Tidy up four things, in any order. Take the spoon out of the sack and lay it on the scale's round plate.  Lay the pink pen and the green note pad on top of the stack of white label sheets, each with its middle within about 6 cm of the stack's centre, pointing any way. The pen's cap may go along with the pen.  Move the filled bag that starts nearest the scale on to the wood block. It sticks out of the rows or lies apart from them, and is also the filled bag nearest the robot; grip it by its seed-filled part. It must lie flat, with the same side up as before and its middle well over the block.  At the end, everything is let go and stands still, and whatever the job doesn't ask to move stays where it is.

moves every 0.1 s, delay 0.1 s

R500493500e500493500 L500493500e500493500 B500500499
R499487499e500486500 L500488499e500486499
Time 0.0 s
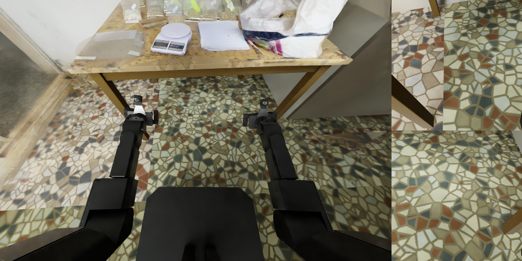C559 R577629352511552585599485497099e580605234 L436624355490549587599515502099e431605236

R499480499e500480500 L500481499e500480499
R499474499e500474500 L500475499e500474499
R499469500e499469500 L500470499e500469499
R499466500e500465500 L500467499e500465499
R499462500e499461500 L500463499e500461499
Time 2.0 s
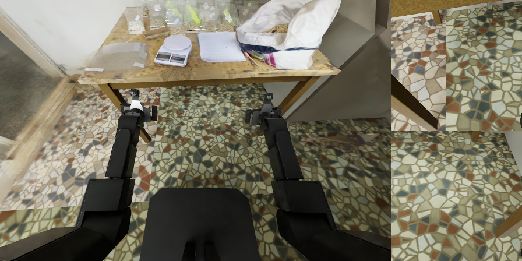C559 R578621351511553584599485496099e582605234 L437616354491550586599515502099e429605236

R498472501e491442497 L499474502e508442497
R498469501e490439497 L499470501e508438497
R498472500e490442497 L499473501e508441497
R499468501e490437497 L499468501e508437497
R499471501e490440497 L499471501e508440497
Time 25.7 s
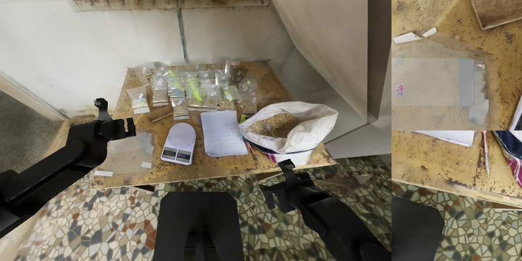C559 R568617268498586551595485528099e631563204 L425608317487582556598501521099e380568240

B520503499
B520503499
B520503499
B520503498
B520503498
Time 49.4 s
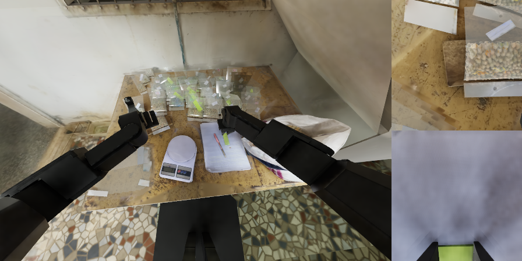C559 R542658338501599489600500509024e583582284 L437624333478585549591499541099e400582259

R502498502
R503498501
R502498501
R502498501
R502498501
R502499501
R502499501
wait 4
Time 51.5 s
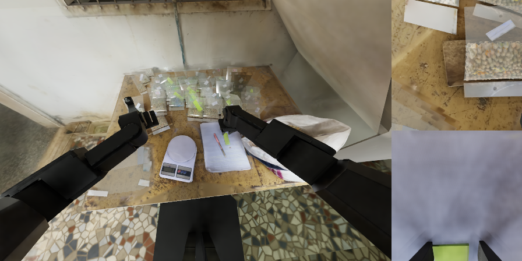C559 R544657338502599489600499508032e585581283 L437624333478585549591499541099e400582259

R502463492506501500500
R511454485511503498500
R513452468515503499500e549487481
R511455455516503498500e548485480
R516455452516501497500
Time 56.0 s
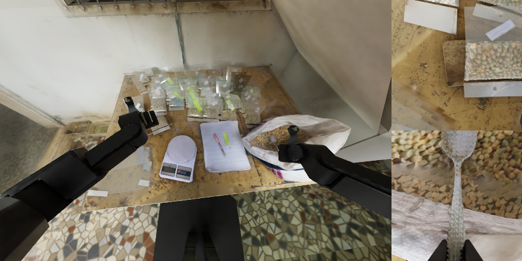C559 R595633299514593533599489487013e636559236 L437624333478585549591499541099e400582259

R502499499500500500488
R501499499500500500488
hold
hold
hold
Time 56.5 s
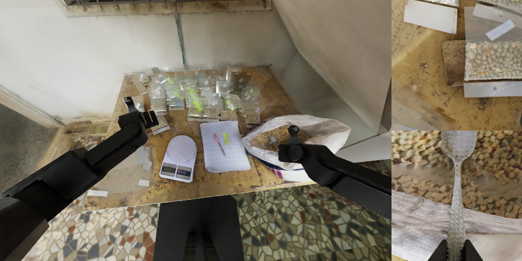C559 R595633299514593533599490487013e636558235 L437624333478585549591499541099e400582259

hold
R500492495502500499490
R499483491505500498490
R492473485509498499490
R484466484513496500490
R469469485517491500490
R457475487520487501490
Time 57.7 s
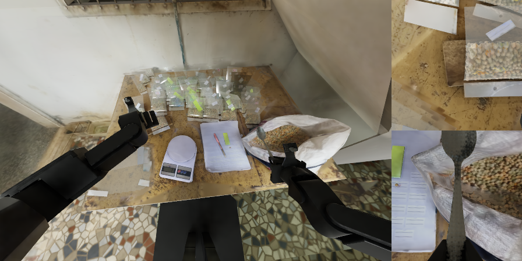C559 R571619290499567575598488512013e633564228 L437624333478585549591499541099e400582259

R433512510505478503490e477531514
R432513519505478503490
R432515520504477502490
R431520520503479502490
R432522520502480502490
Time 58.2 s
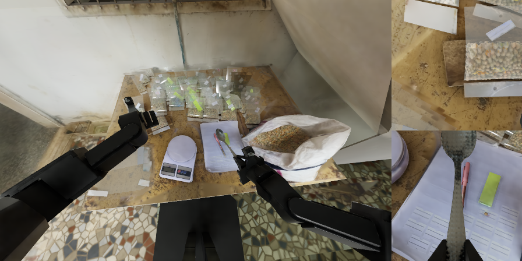C559 R535627295462561570584491553013e621579238 L437624333478585549591499541099e400582259

R432523519502481501490
R434522521502482501490
R435524519501481501490
R439524519501482501490
R458526516502489500490e465512523
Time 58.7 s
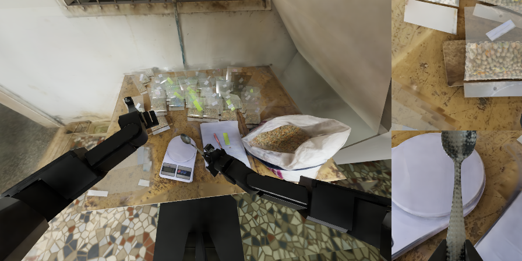C559 R506638301441560554564493577013e606588253 L437624333478585549591499541099e400582259

R474529512501494499490e472511512
R488526505500497499490
R496519505
R495507502
R493501500
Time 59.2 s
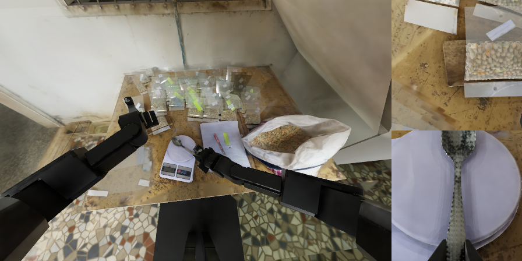C559 R498649304437560550557492582013e597592258 L437624333478585549591499541099e400582259

R491497499
R492498499
R492497499
R492498499
R494497500
R497498501
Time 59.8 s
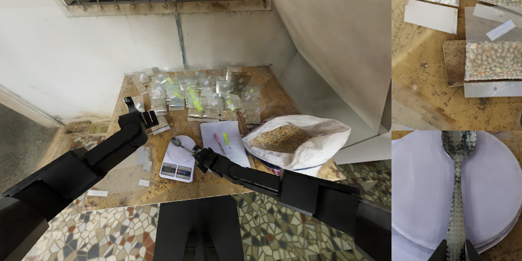C559 R497649304436559549557493582013e596592259 L437624333478585549591499541099e400582259

R499499501
R499498501
R498498500
R498498500
R498498500
R499498500
R499498500
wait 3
R499499500500500500521
R499499500500500500521
R499499500500500500518
hold
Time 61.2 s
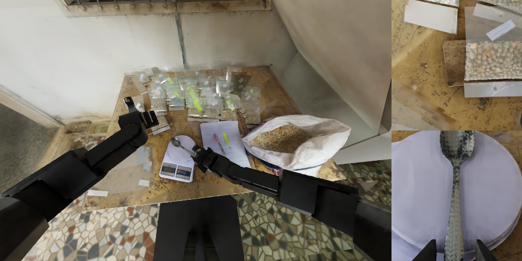C559 R496649305436559550557492582030e595592259 L437624333478585549591499541099e400582259

hold
R502501500
R502501500
R505493498
R507485496
R511474488
R516470482
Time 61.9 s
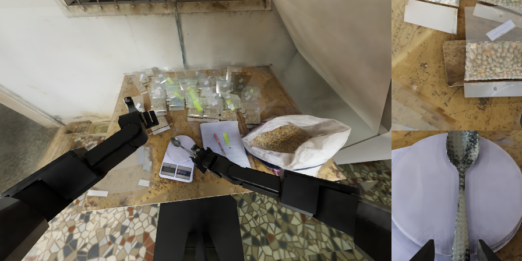C559 R496646303437559549557492582032e596592258 L437624333478585549591499541099e400582259

R517474467
R514479456
R512485452
R510487456
R509490471
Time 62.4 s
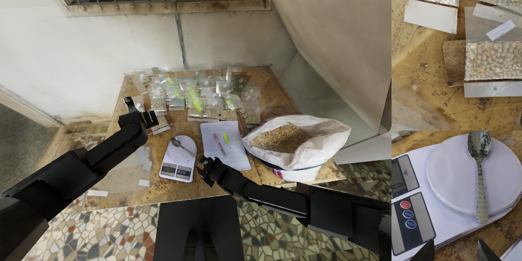C559 R502636288437559550557491582032e605590249 L437624333478585549591499541099e400582259

R507493480
R506496491
R505498496
R504500498
R504500499
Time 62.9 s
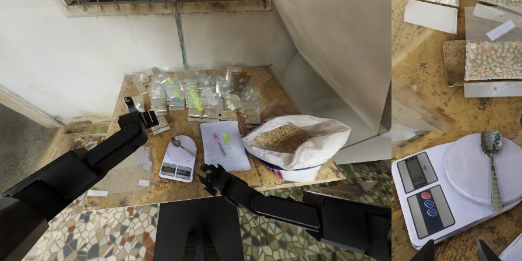C559 R503634281436559550556492582032e608589245 L437624333478585549591499541099e400582259

R504500499
R504500499
R504500499
R503500499
hold
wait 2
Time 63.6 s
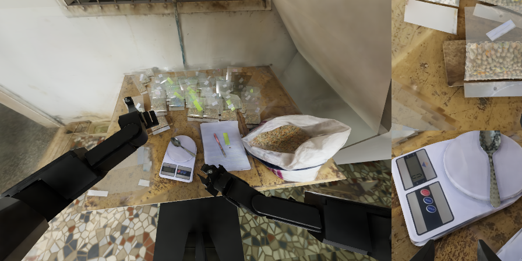C559 R504634281436559550556492582032e609589245 L437624333478585549591499541099e400582259

hold
hold
hold
hold
hold
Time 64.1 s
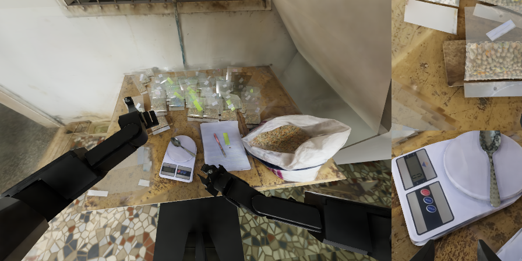C559 R504634281436559550556492582032e609589245 L437624333478585549591499541099e400582259

hold
hold
hold
hold
hold
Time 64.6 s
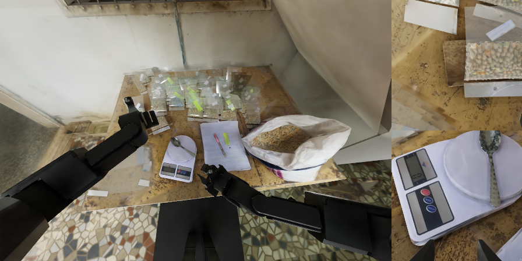C559 R504634281436559550556492582032e609589245 L437624333478585549591499541099e400582259

done
